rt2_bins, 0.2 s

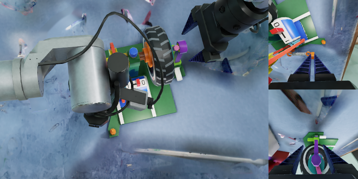R 483 -168 97, -1 32 -95, -98 -21 -6, 74. L 323 57 72, -1 -6 -100, -99 13 1, 12. Camera 155 -2 858, 27 -3 -96, -1 -100 3

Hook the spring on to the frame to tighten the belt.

0 128 128 128 128 128 128 72 128 128 128 128 128 127 255
